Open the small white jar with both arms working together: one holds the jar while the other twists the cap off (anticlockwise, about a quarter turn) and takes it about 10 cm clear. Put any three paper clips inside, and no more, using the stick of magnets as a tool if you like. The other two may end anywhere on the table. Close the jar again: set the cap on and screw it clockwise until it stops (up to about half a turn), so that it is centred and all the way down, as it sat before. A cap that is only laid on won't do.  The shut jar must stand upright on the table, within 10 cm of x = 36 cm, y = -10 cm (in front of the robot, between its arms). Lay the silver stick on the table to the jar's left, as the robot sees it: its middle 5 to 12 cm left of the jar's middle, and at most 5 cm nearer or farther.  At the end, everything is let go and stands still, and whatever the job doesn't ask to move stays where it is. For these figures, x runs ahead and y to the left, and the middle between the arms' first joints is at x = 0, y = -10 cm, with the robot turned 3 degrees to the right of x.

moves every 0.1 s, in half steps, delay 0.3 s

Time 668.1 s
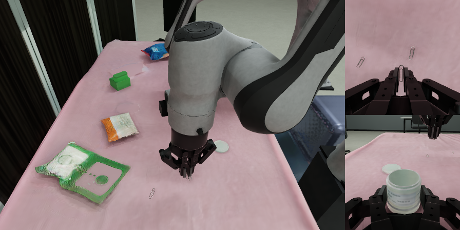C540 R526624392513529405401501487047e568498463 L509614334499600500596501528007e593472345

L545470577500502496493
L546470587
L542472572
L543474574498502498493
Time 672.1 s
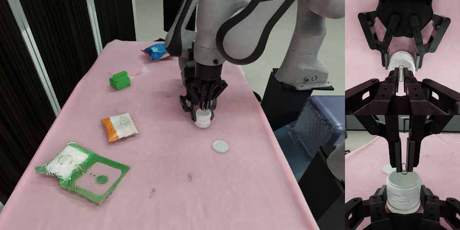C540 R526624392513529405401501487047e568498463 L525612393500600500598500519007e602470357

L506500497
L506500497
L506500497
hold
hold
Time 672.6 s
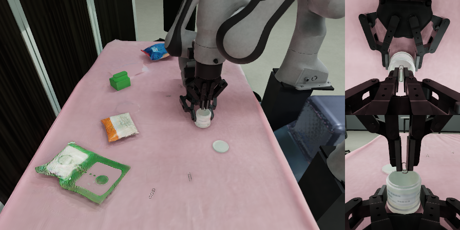C540 R526624392513529405401501487047e568498463 L526612393500600500598500518007e602470356

hold
hold
hold
L500510498
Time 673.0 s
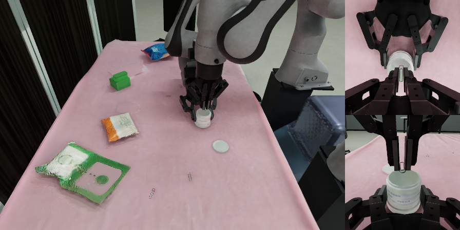C540 R526624392513529405401501487047e568498463 L526612393500600500598500518007e603469356

L502522496
L502528496
L498532498
L492532501
L488532503
L486528504502502502514
L486522504502502502505
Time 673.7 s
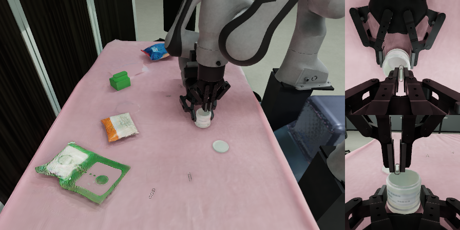C540 R526624392513529405401501487047e568498463 L528613392501600499598499518007e602470357

L487518506
L485516506
L485514506
L485514506
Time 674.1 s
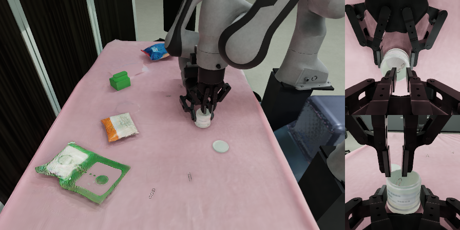C540 R526624392513529405401501487047e568498463 L529615391502600499598498518012e601470357

L487514506
L489512505
L490510503
R504498498 L490510503
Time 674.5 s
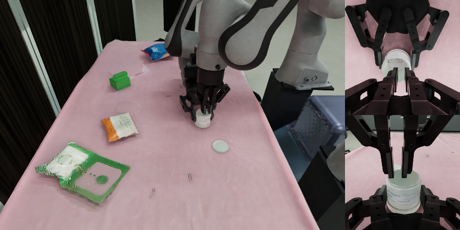C540 R526625392513529405401501487047e568498463 L528616392501600499598499517012e601470357

R504498496 L492510503
R504498496 L492496503
R504498496 L492482503
R504498496 L492470501
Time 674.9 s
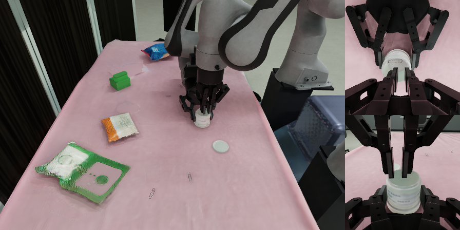C540 R526625393512529405401500487047e568498463 L527616392501600500599499517012e600470358

R504498498 L494456501
L500460498
R499502506 L505464493
R499502506 L507470487
R499502506 L508474479
R499502506 L501478452498500498516
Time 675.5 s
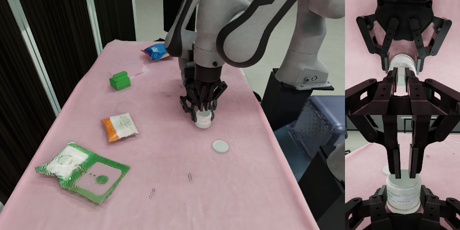C540 R526624391513529405401500486047e568498463 L525613393499600501599501517012e601470357

R500500504 L493480424498502498516
L491482404498504496513
L492486394
L494490394
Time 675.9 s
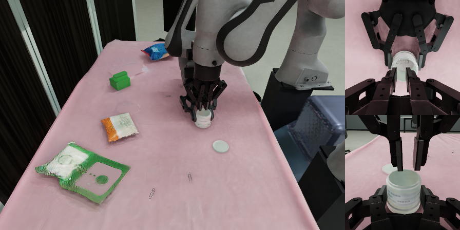C540 R526625392513529405401501487047e568498463 L523612390499600501599501517024e601470356

L497494400500504498500
L504492429
L502496433
L498500432502504498500
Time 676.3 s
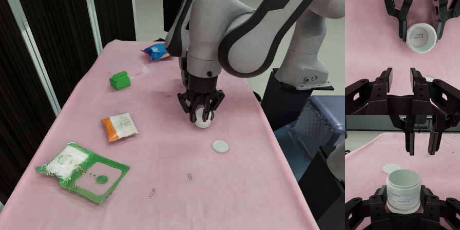C540 R526624392513529405401501487047e568498463 L519613374499600500599501516028e600470353

L493504420
L495504436502504500500
L490512433
L488518431
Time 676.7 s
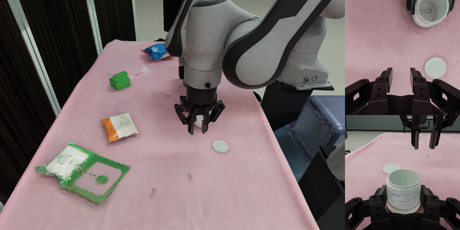C540 R526624392513529405401501487047e568498463 L518613364500600500599500514028e600470351

L483524423500504500500
L487518439
L483522442
L482524450
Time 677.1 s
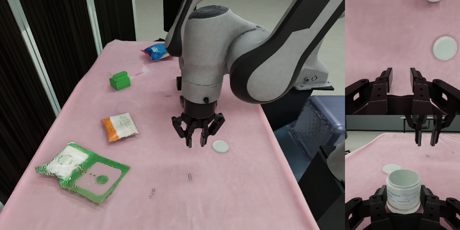C540 R526624392513529405401501487047e568498463 L516616352500600500599500512028e597471349

L482524452502502500500
L486518465
L487520473
L490520481
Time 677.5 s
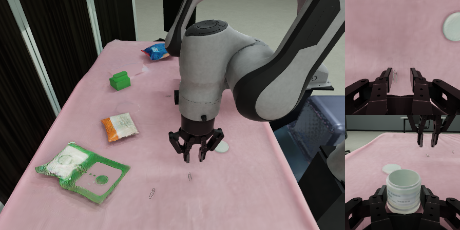C540 R526624392513529405401501487047e568498463 L514619343500600500599500511028e593472348

L491516491
L494516497500502500500
L494514501
L494514505
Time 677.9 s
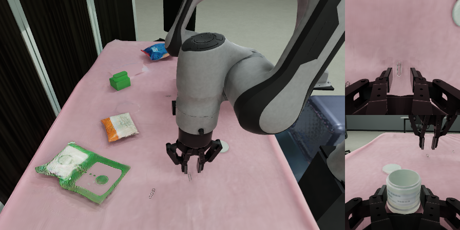C540 R526624392513529405401501487047e568498463 L513623338500600500599500511028e589474347

L495514507
L497512508
L497510508
L497508508
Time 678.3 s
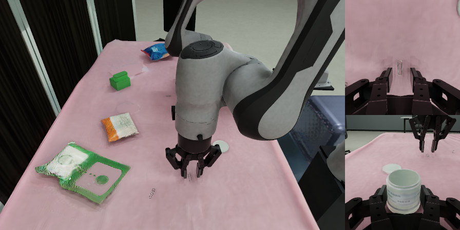C540 R526624392513529405401501487047e568498463 L513625337500600499600500510028e586476348

L495506507
L495504507
L495502507
L495502509
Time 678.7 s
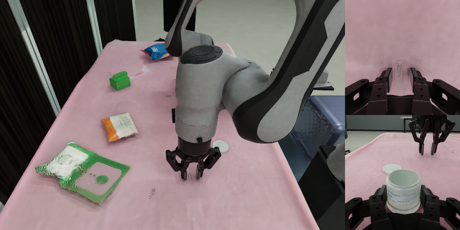C540 R526624392513529405401501487047e568498463 L513627337500600499600500509028e585477348

L497500508
L497500508
L497500508
L497500508
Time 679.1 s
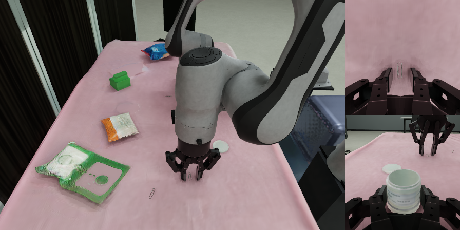C540 R526624392513529405401501487047e568498463 L513628337500600499600500509028e584477348

L497500508
L497500508
L497500508
L497500508
L497500508
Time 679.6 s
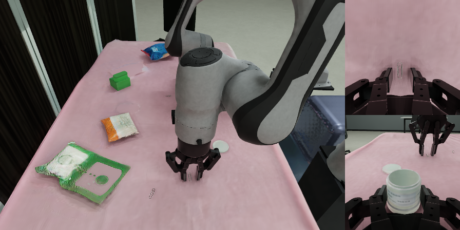C540 R526624392513529405401501487047e568498463 L513628337500600499600500509028e584477348

L497500508
L497500508
L497500508
L497500508
L497500508
L497500508502500500472
L497500508502500500472
L497502508502500500475
L497502508502500500485
L499502506502500500493
L500502504502500498493
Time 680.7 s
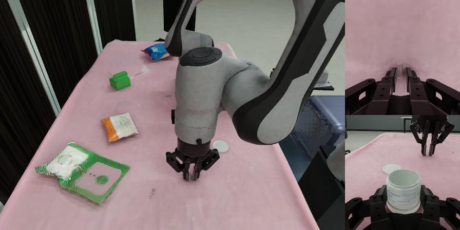C540 R526624392513529405401501487047e568498463 L512628337500600499600500509011e584477348

L502502502500500498493
hold
hold
hold
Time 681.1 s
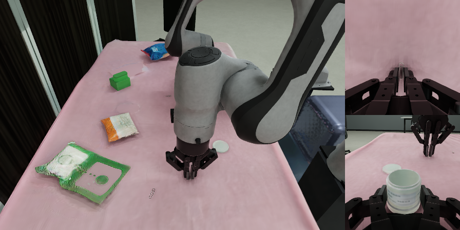C540 R526624392513529405401501487047e568498463 L512628338500600500600500509007e584477348

hold
L502482502
L504460504500502498493
L508440519500506498493
L512420533500510500493
L518412556500512502493
L526412571500512502493
L535420581498510502493
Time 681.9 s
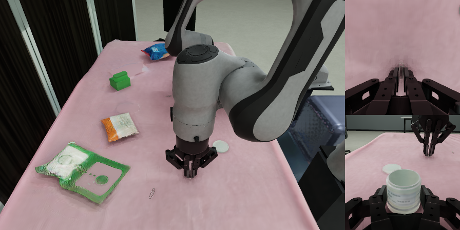C540 R526624392513529405401501487047e568498463 L512625340501600500600499506007e586476348

L537438562498506502493
L539448564498506502493
L542456568500508502493
L543458580500510502493
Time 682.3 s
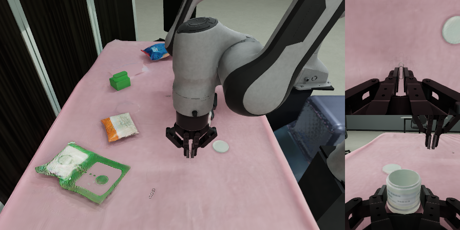C540 R526624392513529405401501487047e568498463 L513616351501600500600499499007e593472349

L538462564500508502493
L538464568498508502493
L538466570498508500493
L541466578498510500493
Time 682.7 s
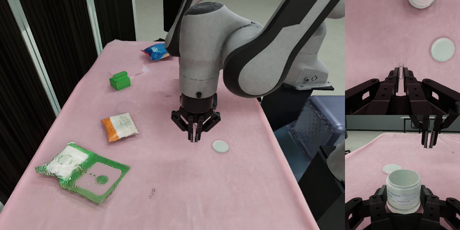C540 R526624392513529405401501487047e568498463 L516614361501600501600499494007e598470350

L535468562498506502493
L536472564498508502493
L535476558498506502493
L535478556498506502493
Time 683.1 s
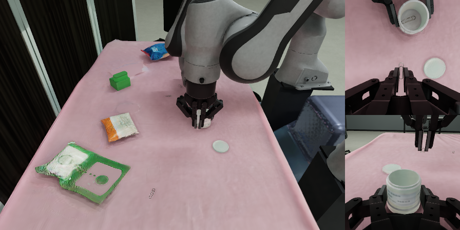C540 R526624392513529405401501487047e568498463 L520612374501600501599499487007e600470352

L530480553498506502493
L524480535
L521482526
L516484518498500502493
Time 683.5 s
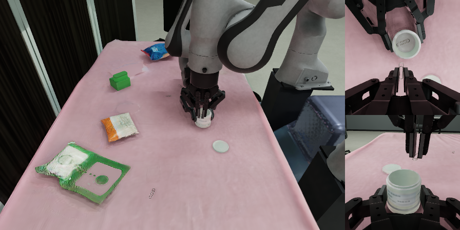C540 R526624392513529405401501487047e568498463 L523612384502600501598499483007e601469354

L514486517
L514488517498500502493
L512490517
L509490511
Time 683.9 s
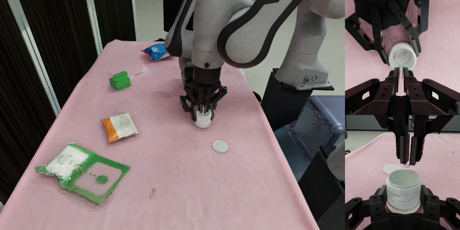C540 R526624392513529405401501487047e568498463 L525612389502600501598499481007e602469355

L507492507
L507494505
L504498504
L502502502
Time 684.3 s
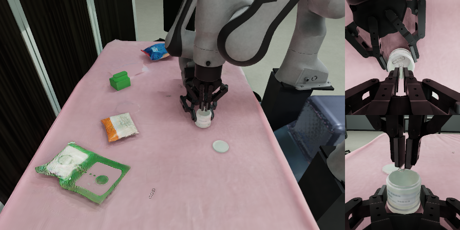C540 R526624392513529405401501487047e568498463 L526612391502600501598498480007e602470356

L502498502
L498496502
L496492502499498506493
L496490502499498506493
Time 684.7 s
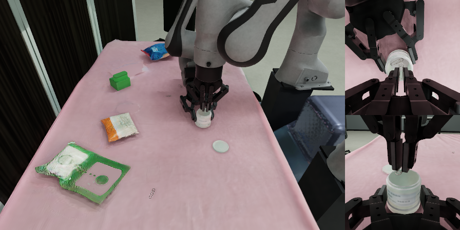C540 R526624392513529405401501487047e568498463 L527613391503600501598497480007e601470356

L496490502499498506493
L496490502499498506493
L496490500
L500490498
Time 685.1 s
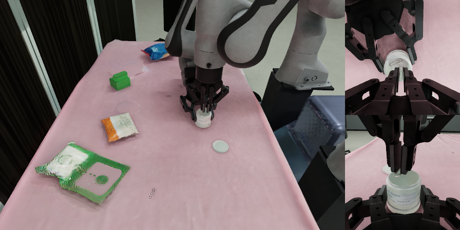C540 R526624392513529405401501487047e568498463 L527613391503600500598497480007e601470356

L502492496
L502492496
L503492494
L504494496
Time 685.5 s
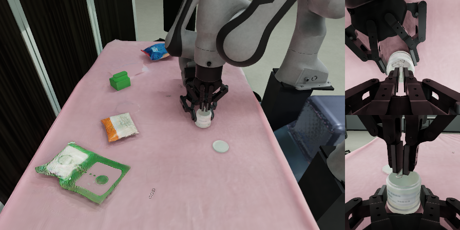C540 R526624392513529405401501487047e568498463 L526613392501600500598499480007e601470356

L506498495
L506500497
L504502498
hold
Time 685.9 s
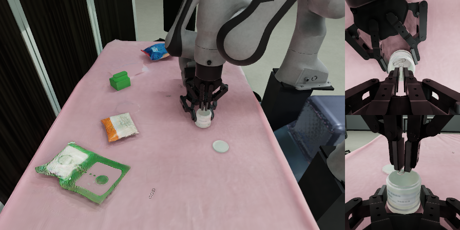C540 R526624392513529405401501487047e568498463 L526612392500600500598500481007e602470356

hold
hold
hold
L496508502
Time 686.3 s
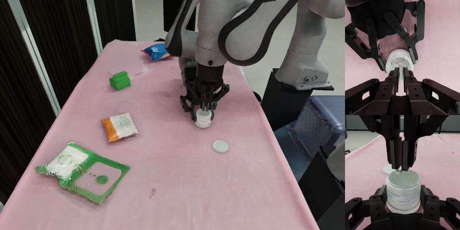C540 R526624392513529405401501487047e568498463 L527612392500600500598500481007e602469356

L494518503
L494524503
L494532503
L494532503
L494532503
L494526503500500500514
L494520505500500500505
L494514505
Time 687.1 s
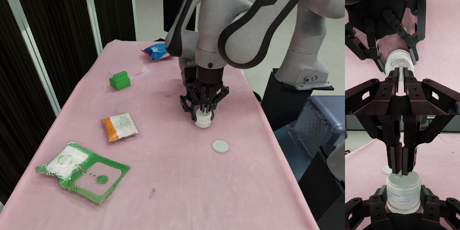C540 R526624392513529405401501487047e568498463 L527615391500600500598500481007e601470357

L494514503
L494512503
L494514503
L494512503
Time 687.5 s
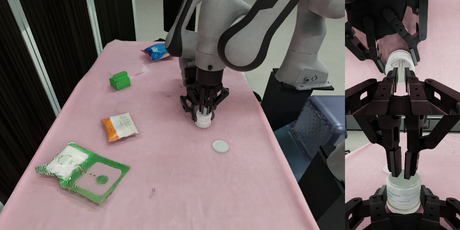C540 R527624392513529405401501487047e568498463 L527615392500600500598500481012e600470357

L494512503
L496512500
L496512500
L496512500
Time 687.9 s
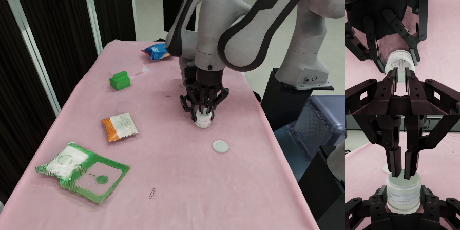C540 R526625392513529405401501487047e568498463 L527616392500600500598500480012e600470357

L496498500
L496484500
L496470500
L496456500
L498458500
L502460498
L503466492
R500504502 L502470486
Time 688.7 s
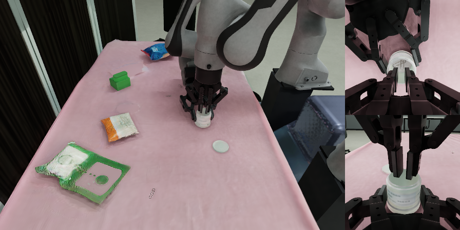C540 R526624392513529405401500487047e569498463 L525614392499600500598501481012e600470357

R500504502 L487474459500502496516
R500504502 L473476437500504496516
R500504502 L460476418500506498513
R500504502 L470478433
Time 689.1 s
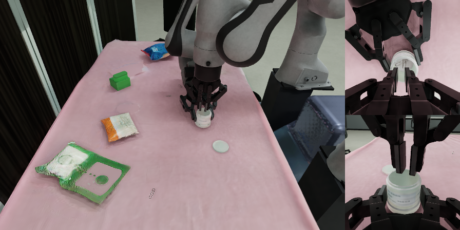C540 R526624392513529405401500487047e569498463 L524613391499600500598501481015e601470356

R500504502 L468482433500506496500
R498504502 L468486433500508496500
R498504502 L459490426502508496500
R498504502 L467492441502506496500
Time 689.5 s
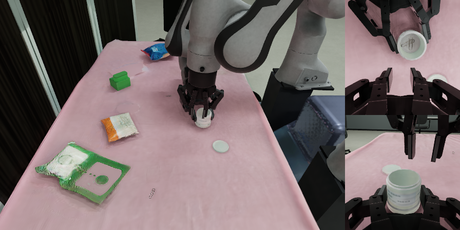C540 R526624392513529405401500487047e569498463 L519612380498600500598501480028e600470354

R498502502 L465498438502506496500
L462500436501506494500
L458502428503506494500
L466500446503504494500
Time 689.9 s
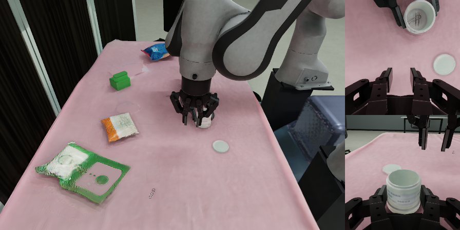C540 R527624392513529405401500487047e568498463 L514612371498600499598502478028e598470352

L463502442504504496500
L461502440504506496500
L454504431504506496500
L464502446504506496500
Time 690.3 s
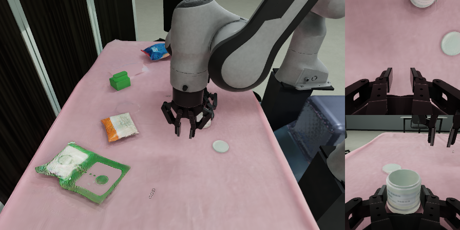C540 R526624392513529405401500487047e568498463 L508613361498600499597501476028e594472351

L461504442504504496500
L459506440506506495500
L454508433506506495500
L464504448506504495500
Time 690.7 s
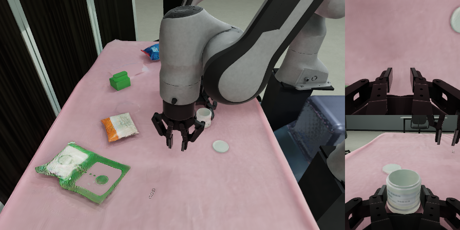C540 R526624392513529405401501487047e568498463 L503615351498600498597501474028e590474350

L461508444504504496500
L459510442506506495500
L453514437506506495500
L462508450506504495500
